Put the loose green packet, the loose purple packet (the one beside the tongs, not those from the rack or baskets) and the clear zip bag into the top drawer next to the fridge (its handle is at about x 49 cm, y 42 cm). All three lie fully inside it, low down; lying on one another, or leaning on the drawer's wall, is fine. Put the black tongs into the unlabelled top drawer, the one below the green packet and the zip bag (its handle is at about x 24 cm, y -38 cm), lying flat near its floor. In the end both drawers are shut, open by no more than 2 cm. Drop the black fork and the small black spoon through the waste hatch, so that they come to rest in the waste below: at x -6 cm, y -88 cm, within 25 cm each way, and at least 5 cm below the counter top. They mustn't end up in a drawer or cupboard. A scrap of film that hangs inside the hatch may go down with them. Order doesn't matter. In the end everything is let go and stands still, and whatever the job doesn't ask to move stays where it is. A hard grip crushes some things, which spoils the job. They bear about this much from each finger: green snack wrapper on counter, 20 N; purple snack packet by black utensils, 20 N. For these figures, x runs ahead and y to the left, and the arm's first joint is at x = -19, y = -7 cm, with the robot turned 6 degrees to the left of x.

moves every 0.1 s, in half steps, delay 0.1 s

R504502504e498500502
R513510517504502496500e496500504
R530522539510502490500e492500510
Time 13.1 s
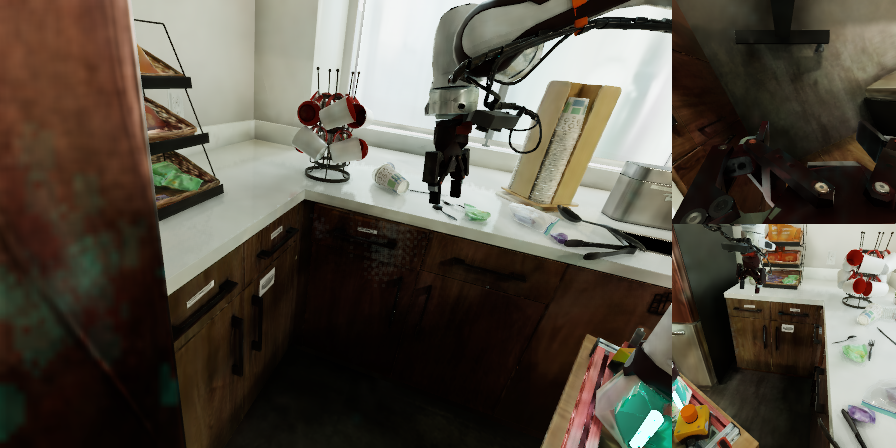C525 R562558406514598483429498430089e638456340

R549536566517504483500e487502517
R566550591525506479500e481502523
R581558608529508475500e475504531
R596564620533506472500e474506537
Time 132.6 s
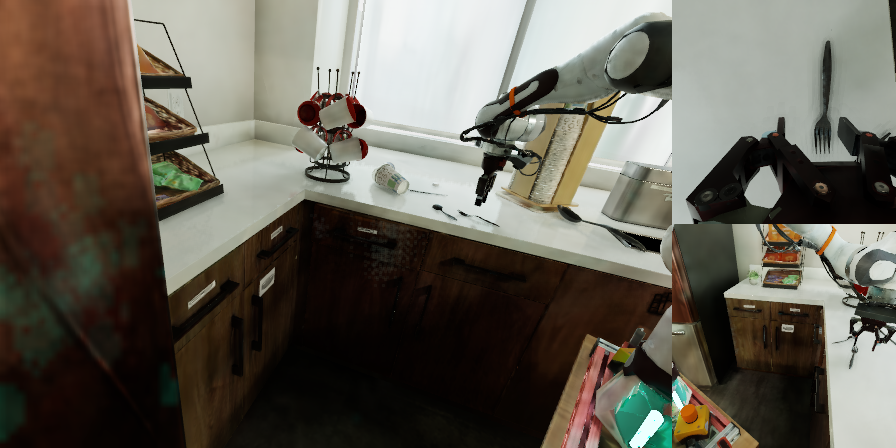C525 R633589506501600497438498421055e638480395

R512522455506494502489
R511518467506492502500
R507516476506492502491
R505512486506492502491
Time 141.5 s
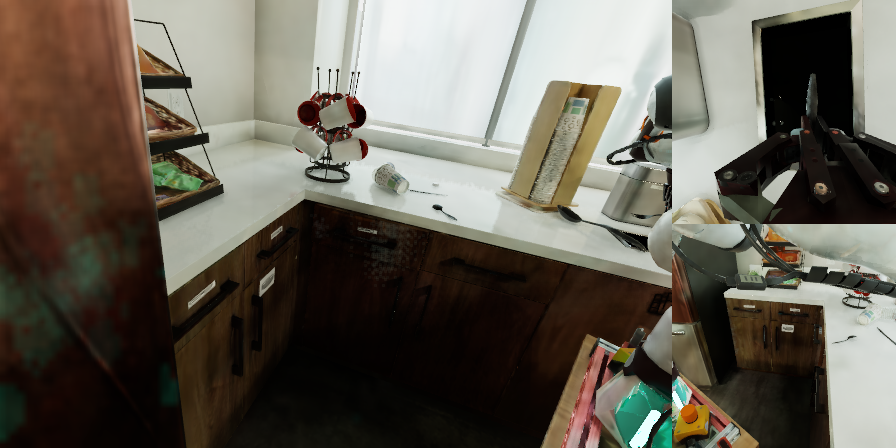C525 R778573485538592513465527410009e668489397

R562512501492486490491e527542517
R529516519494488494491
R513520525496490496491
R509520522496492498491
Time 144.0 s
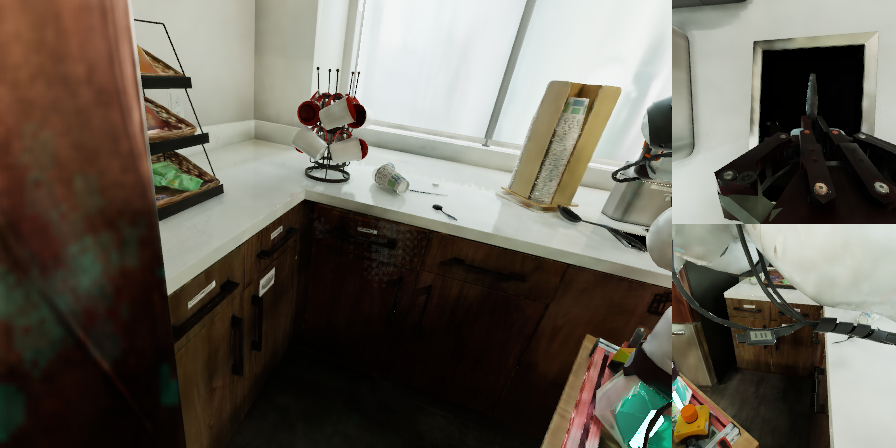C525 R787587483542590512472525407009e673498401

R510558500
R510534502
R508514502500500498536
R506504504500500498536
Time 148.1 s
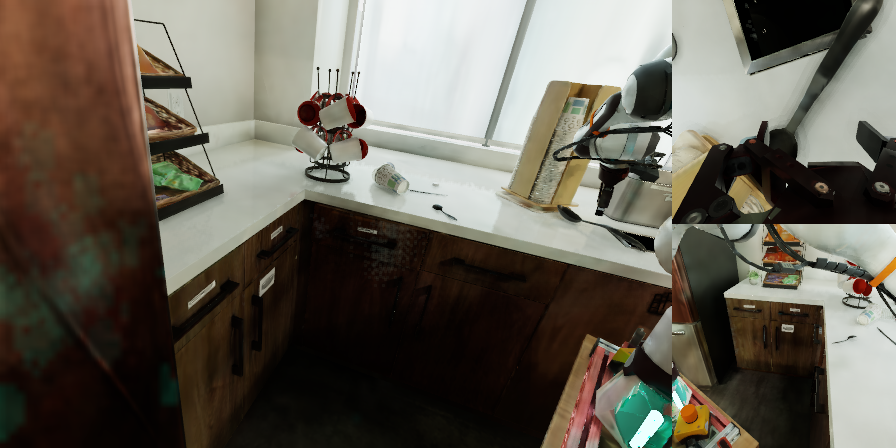C525 R727583507524596513440525424089e654486399

R282520540505536526500e459482490
R281518530503536524500e459480490
R281514520499536522500e459480488
R282510508497536520500e459482486
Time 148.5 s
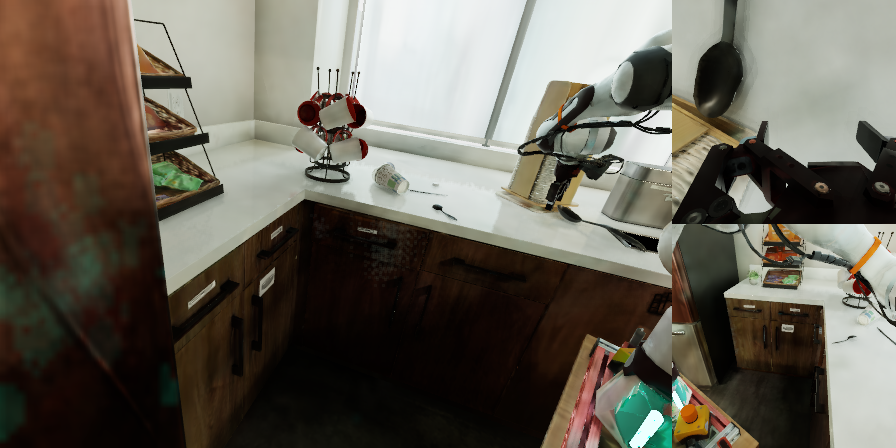C525 R696586514515598511426519435089e647485399

R284506500497536520500e461482486
R291504490495536518500e461482484
R299502481495534516500e465482484
R311500473495532512500e467482484
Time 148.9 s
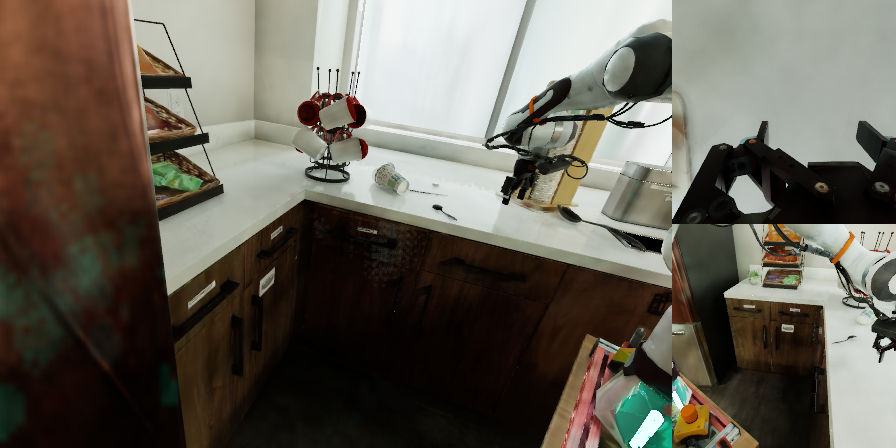C525 R661588515507599507414510449089e640482397

R324498468492532510500e469484481
R338496461492530508500e471484483
R352494461492528506500e473486483
R370494460494524506500e477486483
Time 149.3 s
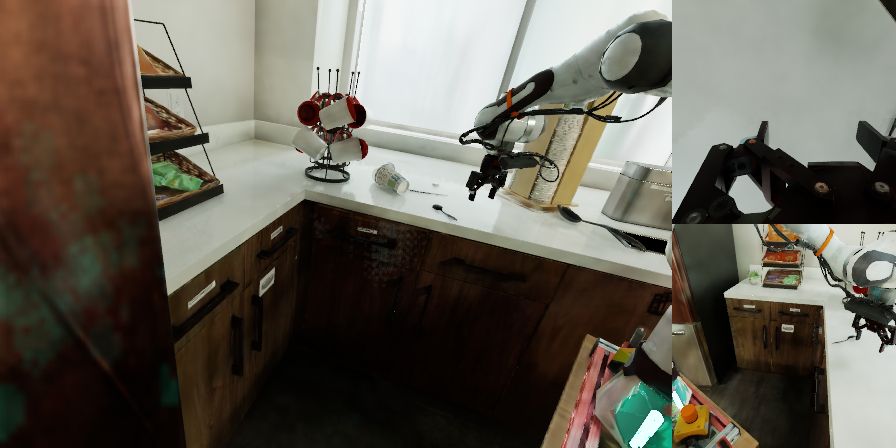C525 R628588510502600503406503465089e634480395

R386494461494522504500e481488485
R406494464494520504500e485490487
R426494469496516502500e489492488
R447496476496512502500e494492490
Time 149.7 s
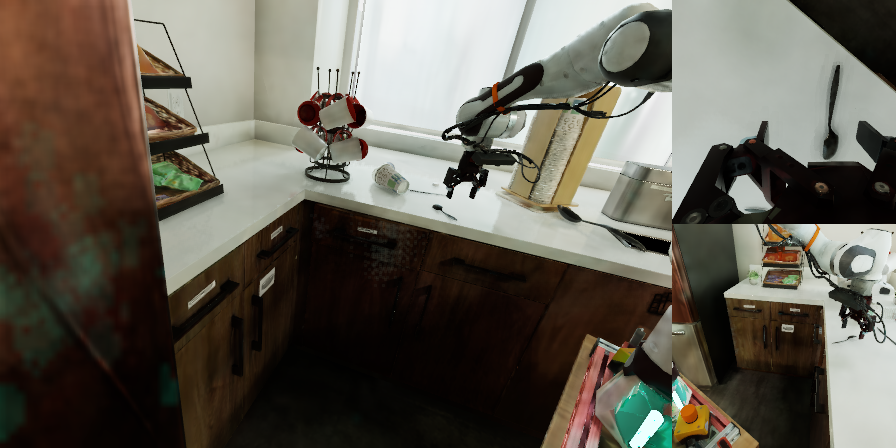C525 R611587504501600500403501474089e630479393

R469498483498508502500e498494494
R488498491e502496496
R498500494
hold
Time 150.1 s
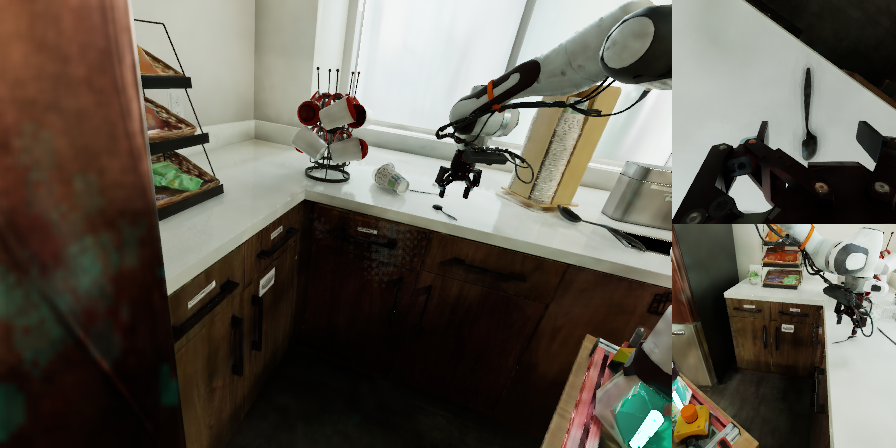C525 R606586502500600499403500477089e629478392

hold
hold
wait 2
R500516500500500500460
R500530500500500500460
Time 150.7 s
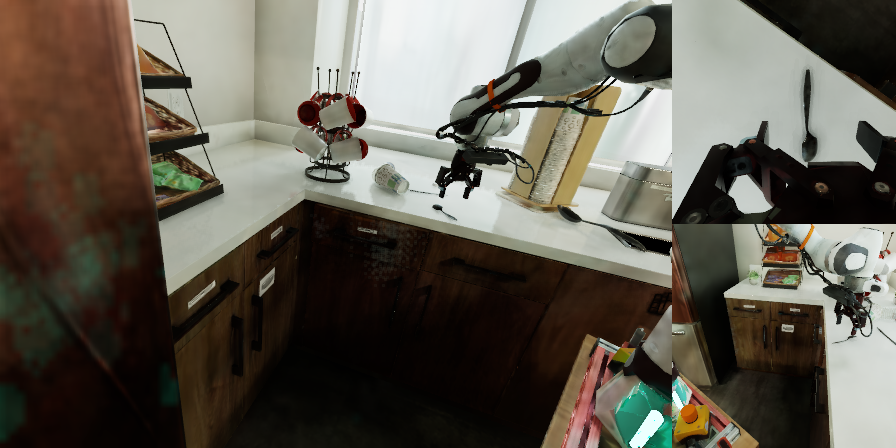C525 R607587502500600499403500478086e629478392

R498540502500500500460
R496544506502498502460
R495544512504498502470
R495542516504498502480
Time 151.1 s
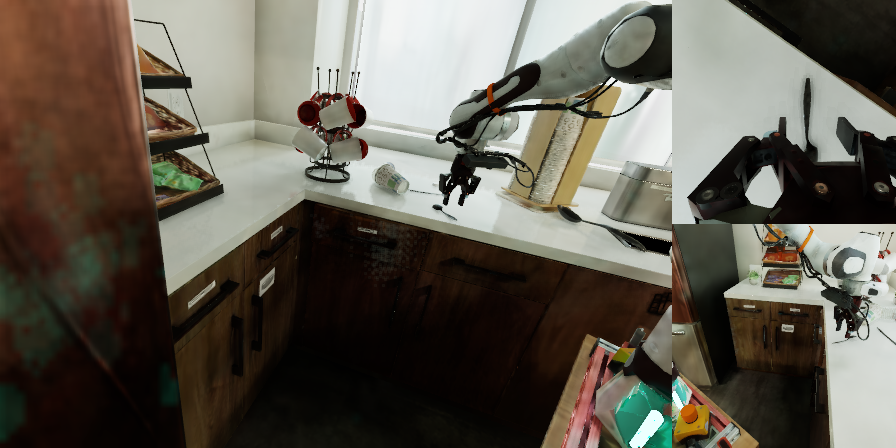C525 R607591500500600497403500477045e629479392

R497538518504498502490
R497534518
R497534518
R495532518
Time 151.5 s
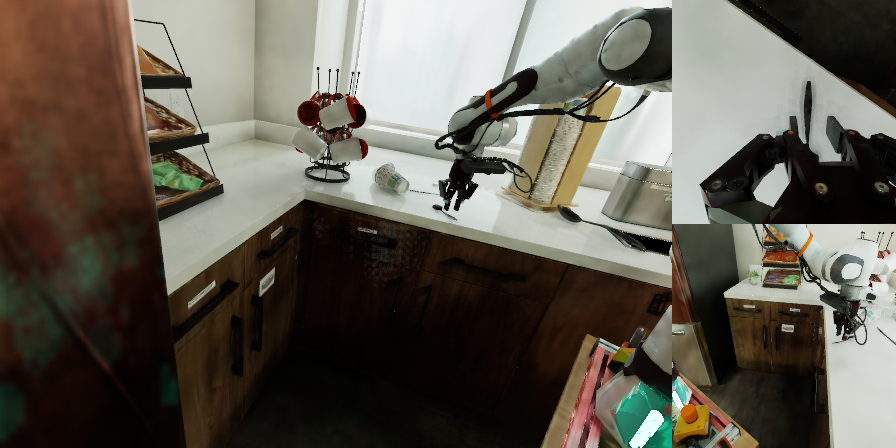C525 R607594500500600498403500477035e629479393

R495528518
R497522518
R497518520
R497514520
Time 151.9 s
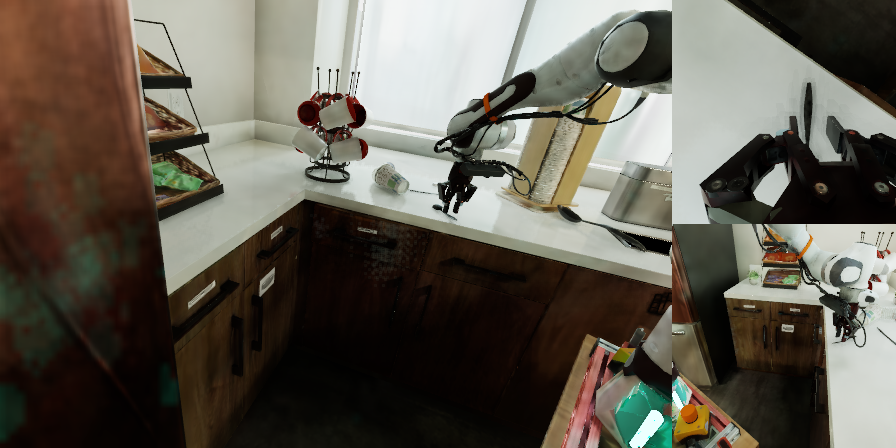C525 R606596499500600498403500477035e629480394

R497514520
R497514518
R499514516
R499510514
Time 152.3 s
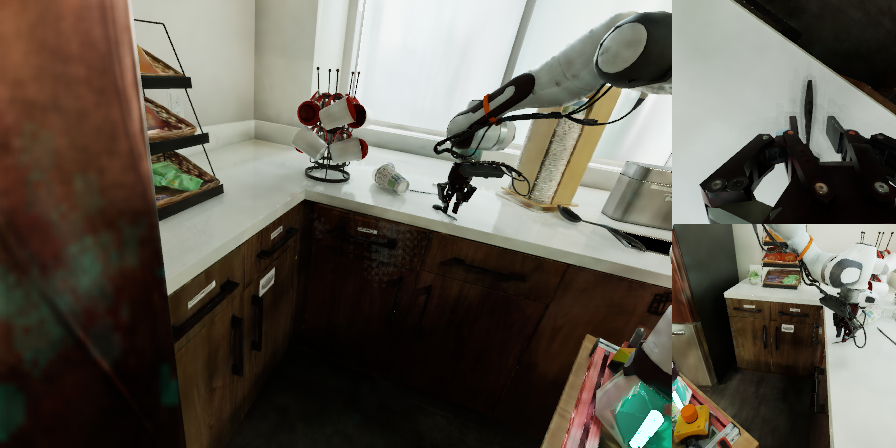C525 R606597500500600499403500477035e629481394

R498504510
R498500508
R498496506
R500496502
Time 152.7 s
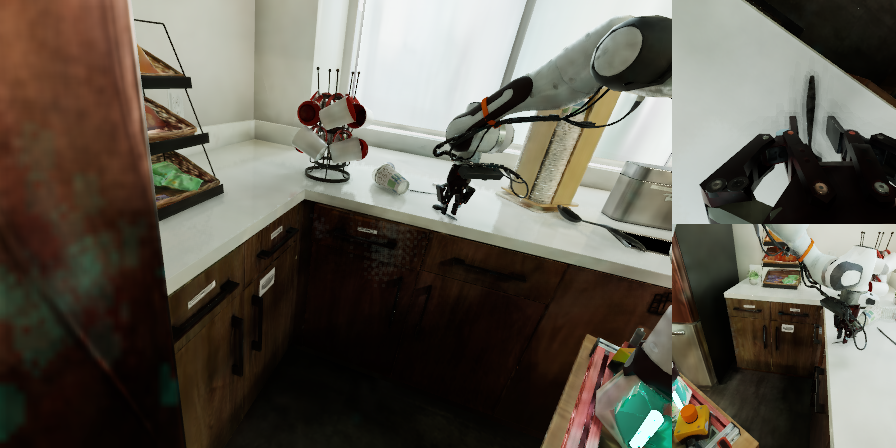C525 R606598502500600499403500477035e629481395

hold
hold
hold
hold
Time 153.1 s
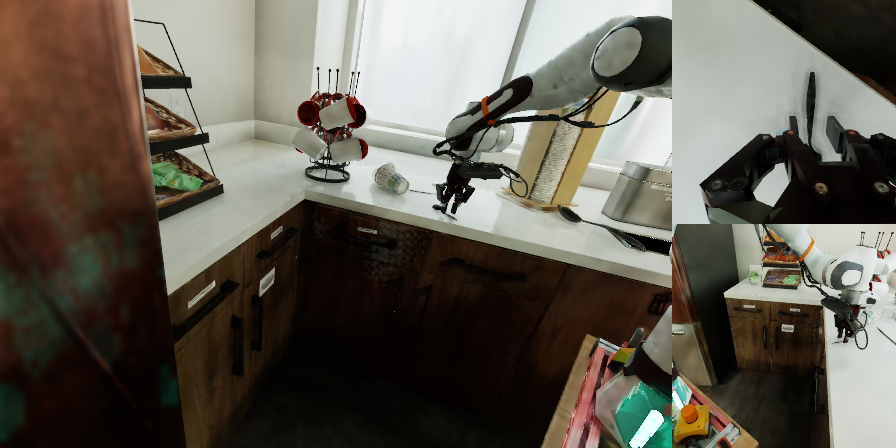C525 R606597502500600500403500477035e629482395

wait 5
R500506498
R500512500
R500514500
R498516502
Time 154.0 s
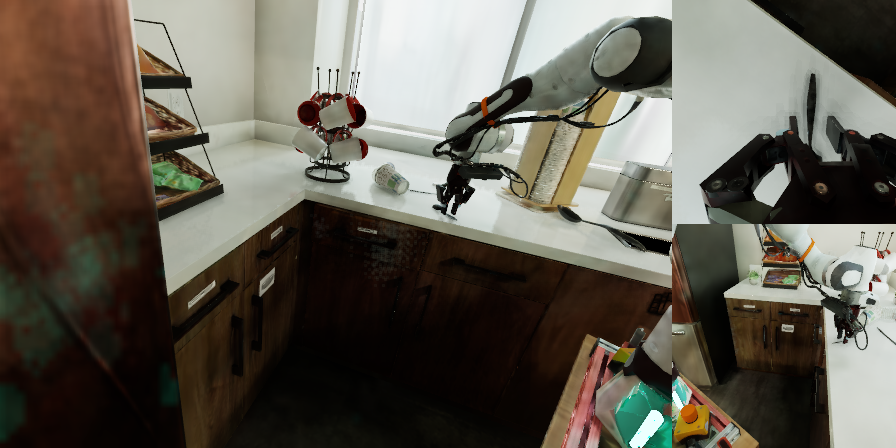C525 R606598502500600499403500476035e629482395

R498512504
R498510504
R498506506
R498506506
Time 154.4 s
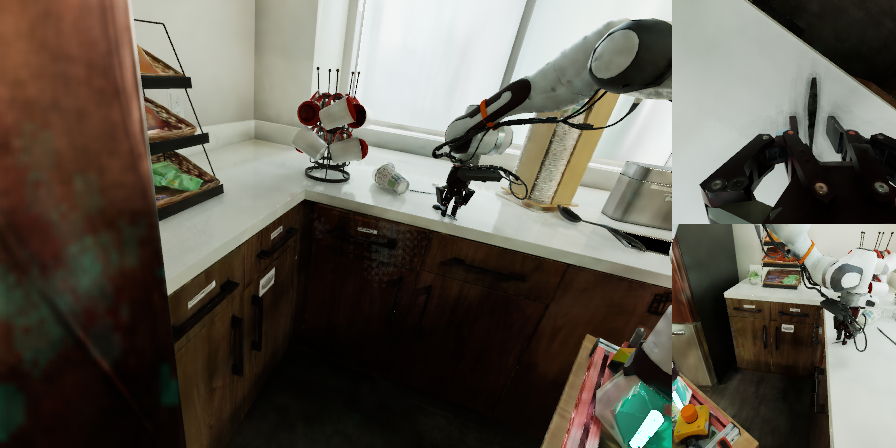C525 R606600501500600498403500476035e629482396

R498508506502498500465
R498508506502498500465
R498510506502500500468
R498510504500500500479
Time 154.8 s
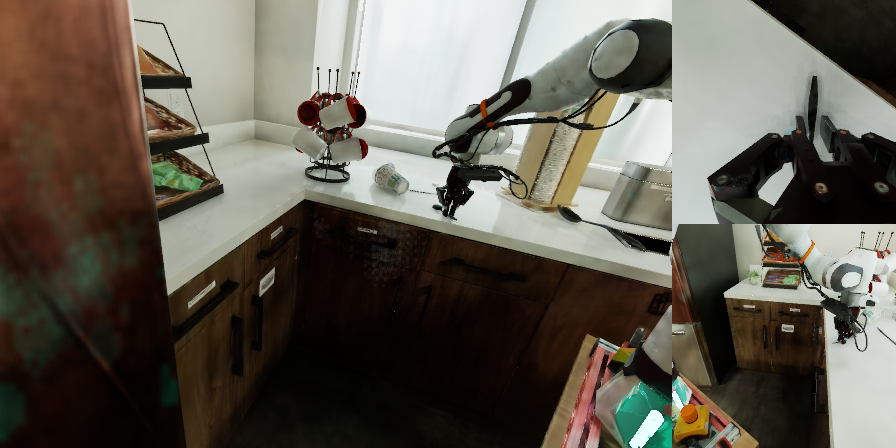C525 R606599502500600498403500476017e629482396

R500510504500500500488
R500500500500500500493
R500500500500500500493
R500500500500500500493
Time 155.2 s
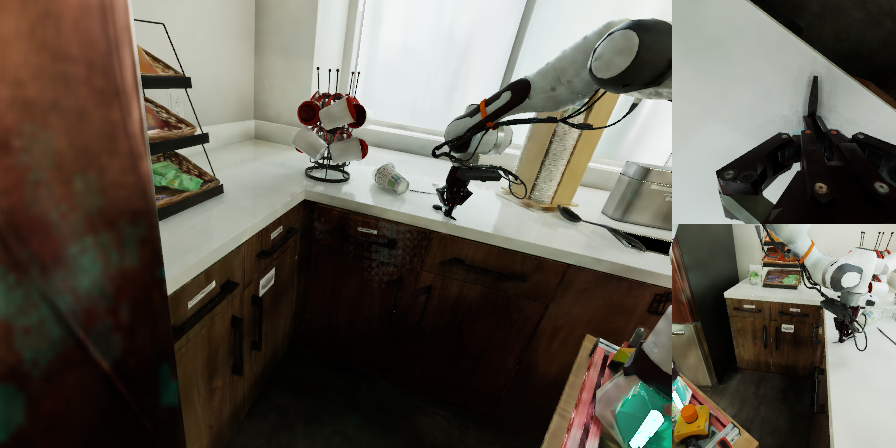C525 R606599502500600498403499476007e629482395

hold
R500474500
R502450498
R504422494
R507398486
R511384475
R512380467
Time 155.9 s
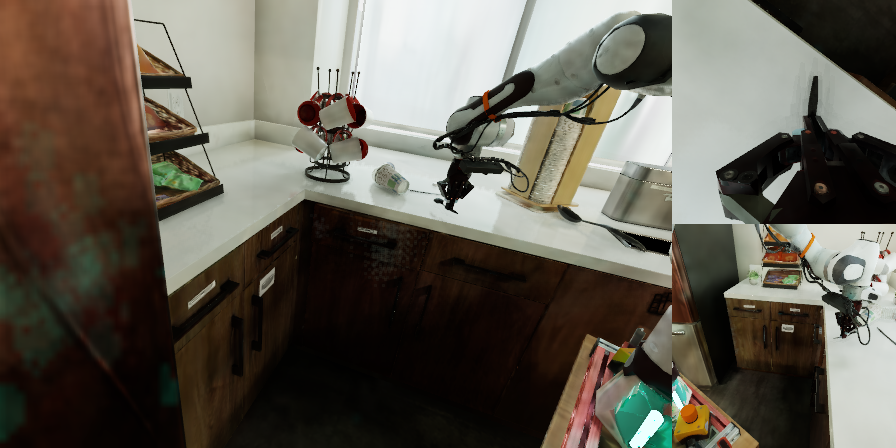C525 R606590502500600499403499476007e629479393

R514388463
R514396461
R512428465
R509456472
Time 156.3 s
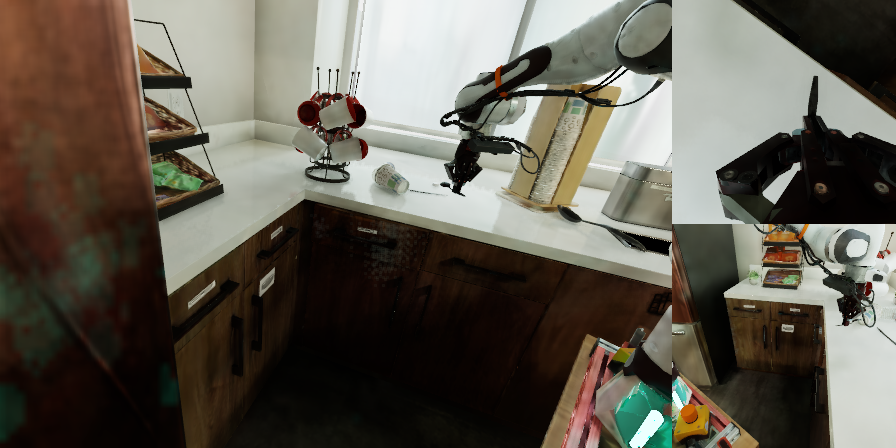C525 R607575500500600499403500476007e631475388

R507480476
R505492478
R505494480
R505492482
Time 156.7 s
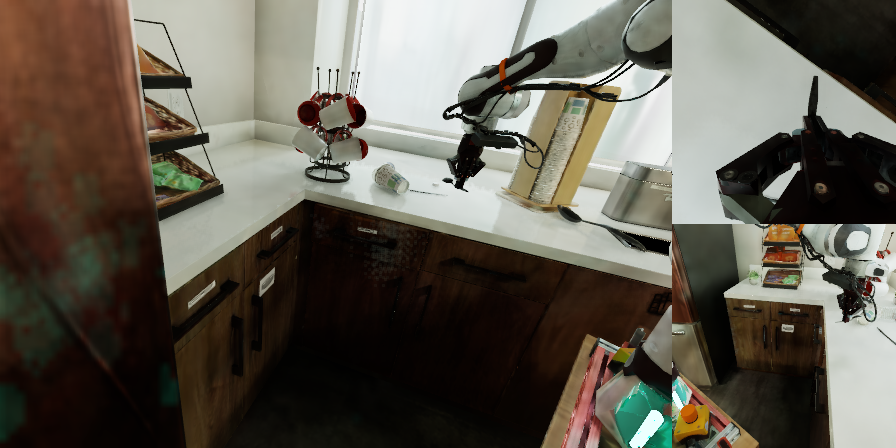C525 R607574499500600499403500476007e631473386

R503488484
R503488486
R502490490
R502496494
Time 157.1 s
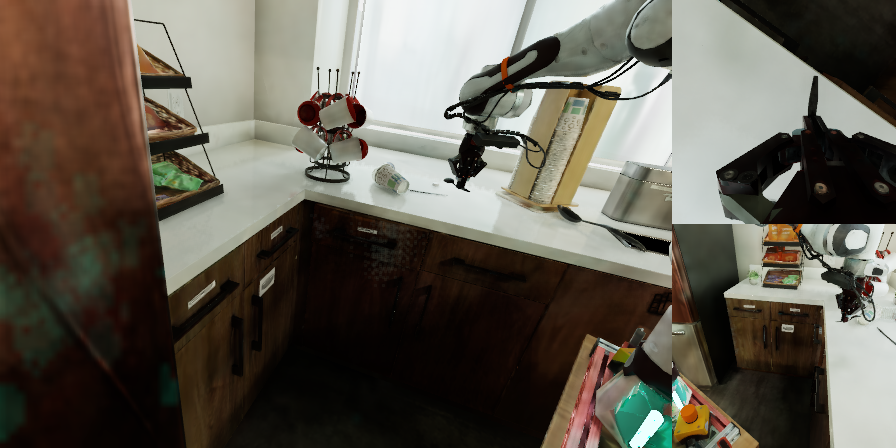C525 R608573497500600499403500476007e631472385

hold
hold
R498504504
R498502504
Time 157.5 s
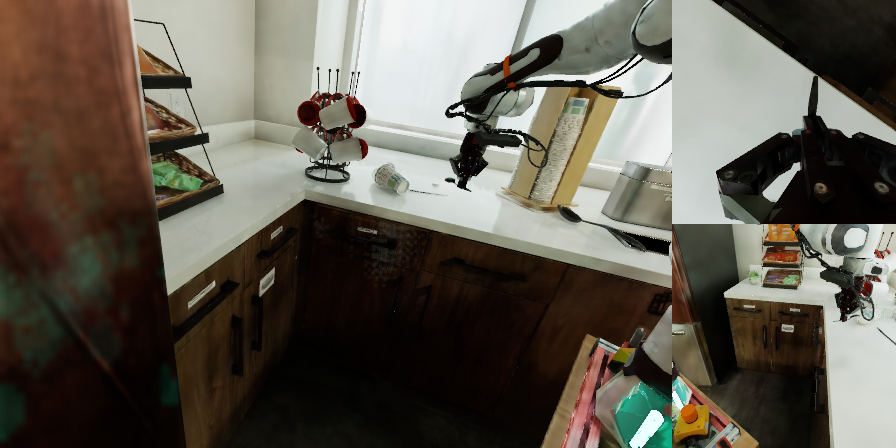C525 R608572496500600498403500476007e632471384

R498502506
R498502506
R498502506
R498502506
R498502506
R502502508e500502504
R513504513502498500493e502504506
R531506521502496500493e504506510
R554510532504492500493e509510516
R578512544506490500493e513514521
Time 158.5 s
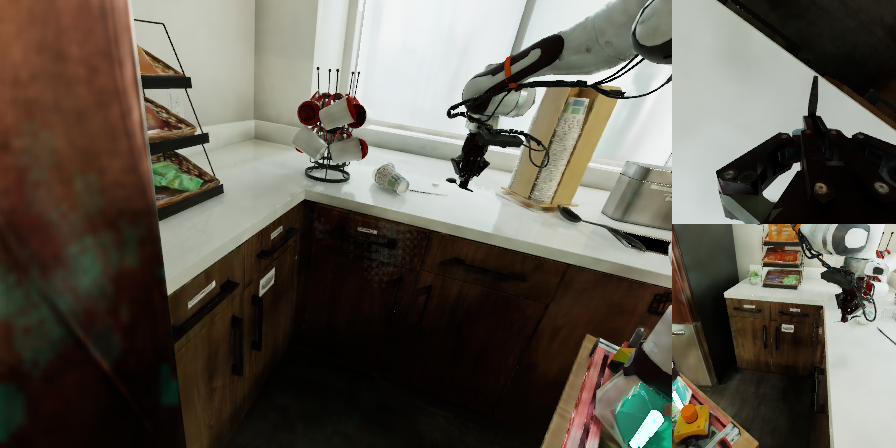C525 R611572497500600498403500474007e632471384

R597516554508486502493e517518527
R615520561508484502493e521522531
R631522564508480500493e526526535
R647522565510478498493e528530539
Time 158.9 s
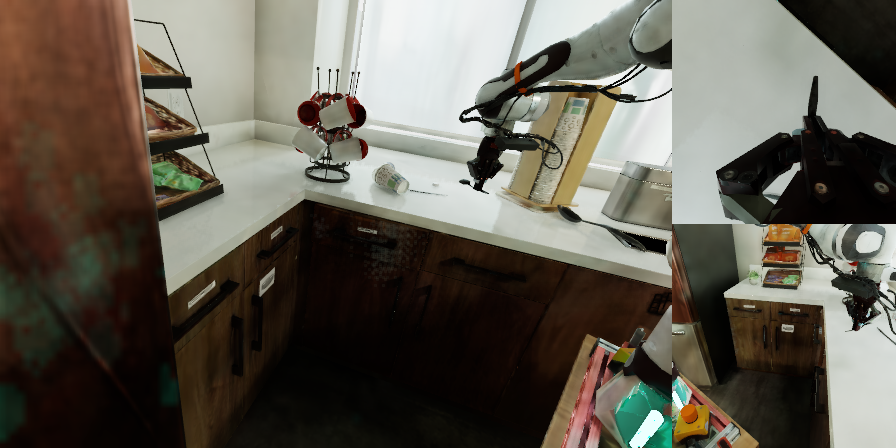C525 R627574502501600501406501467007e635473386

R663522564510476498493e532532541
R677522562512474495493e534534540
R693520557512472491493e538536540
R704520549512470489493e542538540
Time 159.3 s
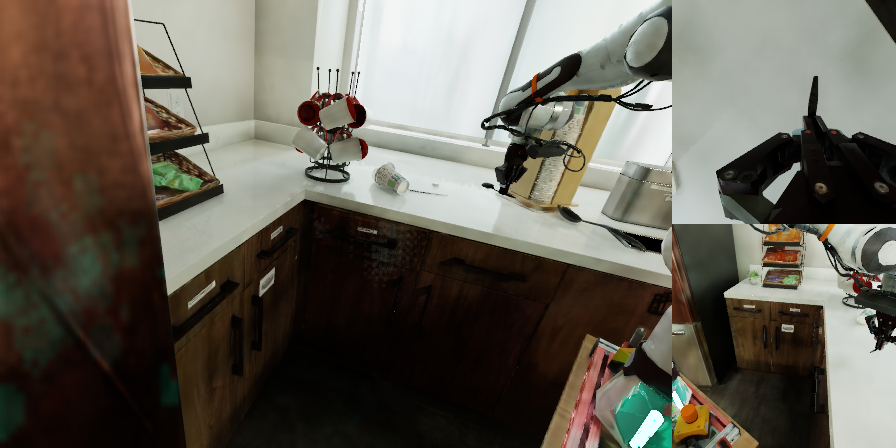C525 R653577509503600505410505456007e641476390

R714518540511468487493e544538538
R722516530509466484493e546540536
R727514519509464482493e548542536
R729510507507464480493e550542532
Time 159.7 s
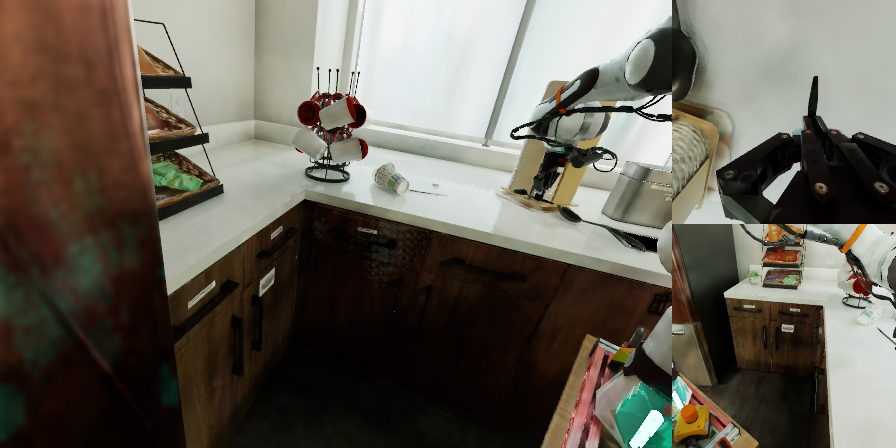C525 R692579511510599510421514441007e649480394

R728508497505464476493e551542530
R728504487503464474493e551544528
R721500478501464474493e551544526
R713496470499464474493e549544522
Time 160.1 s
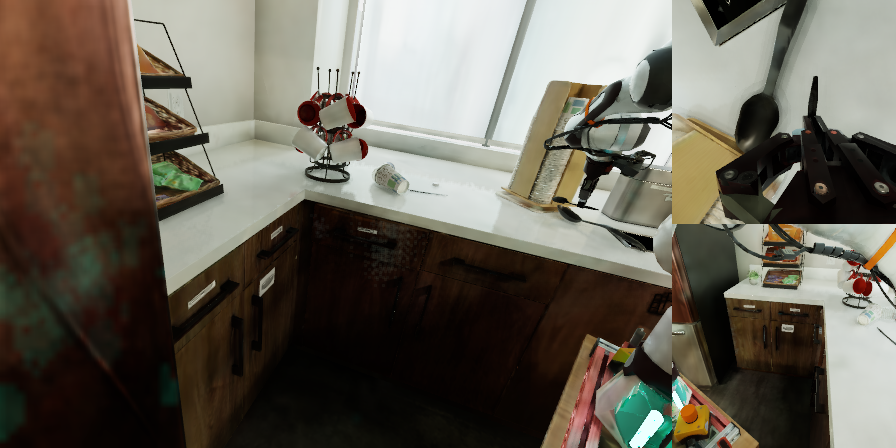C525 R724579506518598512433521429007e656484397

R705492464497466472493e549542520
R692490459495466472493e547542518
R678490458493468472493e545540516
R664488456493470474493e543538514
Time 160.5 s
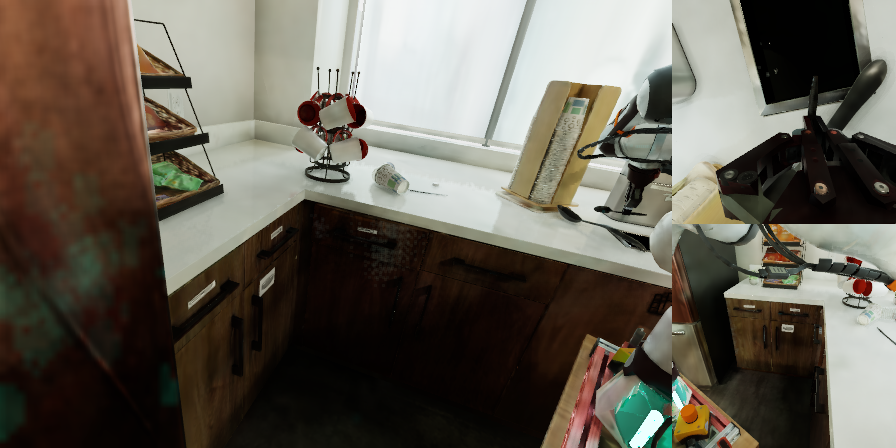C525 R759578495529595513451526417007e664488398

R648488459493474476493e539536512
R630486462493476478493e535534510
R611488469493478480493e530532509
R591488478493482482493e524528509
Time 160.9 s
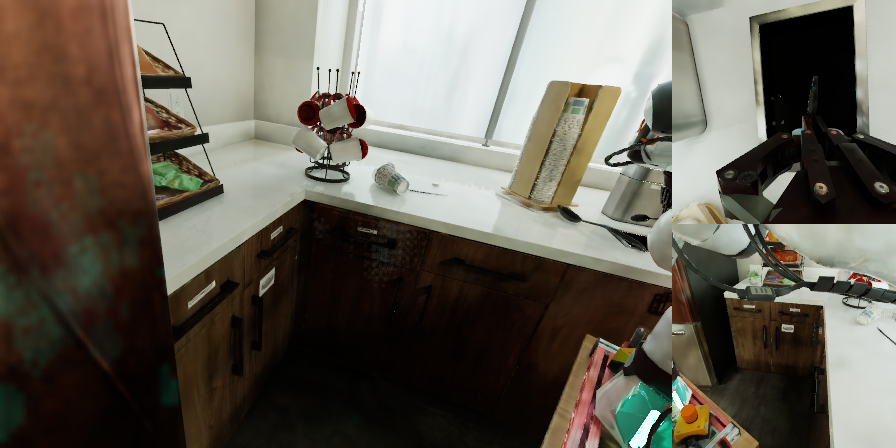C525 R779576485537592512465525410007e669491398

R569492487495486484493e520524507
R548494500497490488493e514520507
R528498509500494492493e508518508
R519498513502498494493
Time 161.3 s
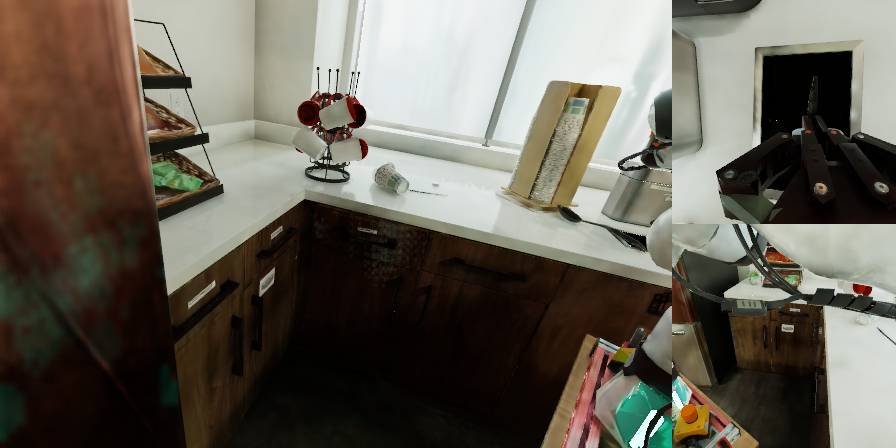C525 R786575482541591511471524407007e672493398

R513498515
R513498513
R513498513
R513498513
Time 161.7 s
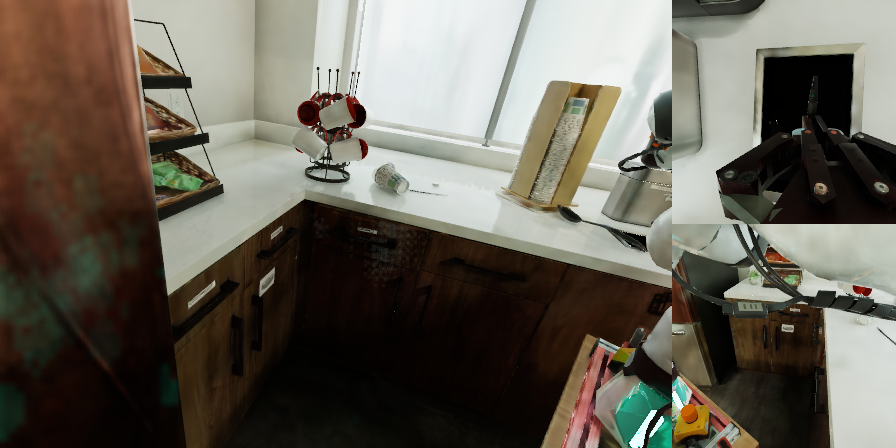C525 R787575482541590511472524407007e672494398

R511500512
R506500508
R502500504
R500500502
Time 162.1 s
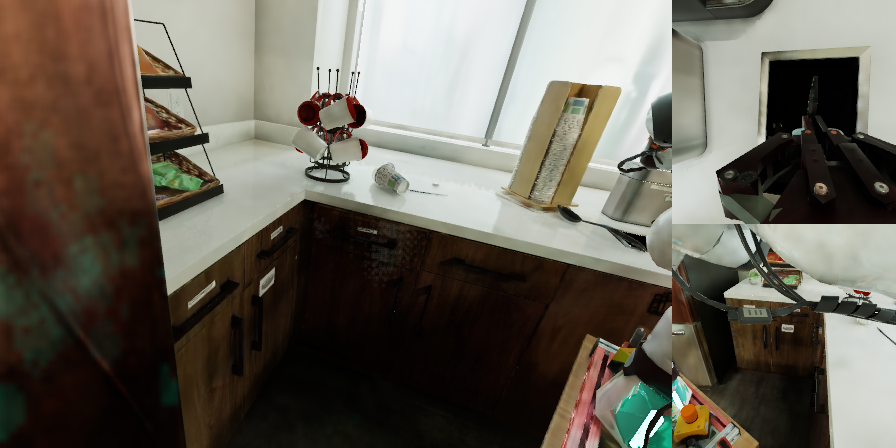C525 R788575483543590512472525407007e672495399

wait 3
R498528498
R498556498
R498582498
R498600498
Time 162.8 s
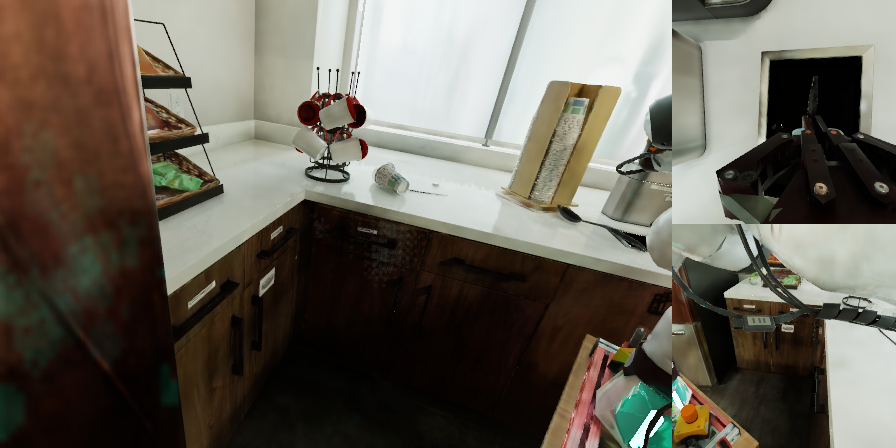C525 R789578484543589512472526407007e673496400

R494596498
R494586500
R494556500
R494532500
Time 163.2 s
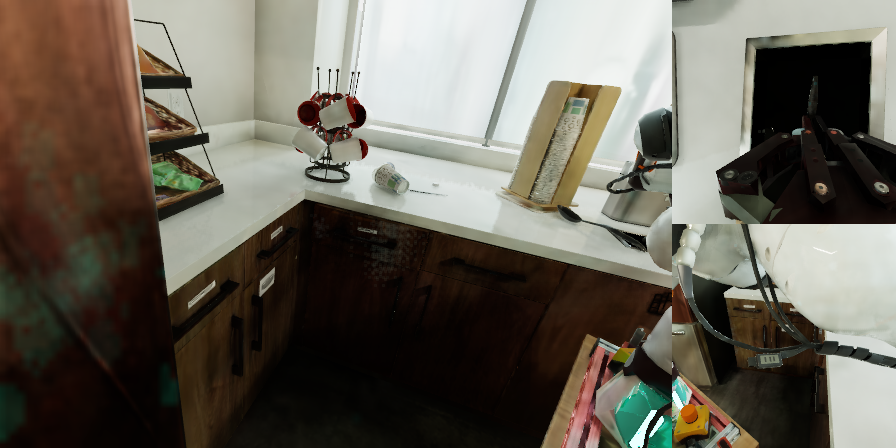C525 R789593483544589510473524407007e674502403

R494512500504500504538
R492504500504500504538
R490480500504500504536
R488458499504500504526
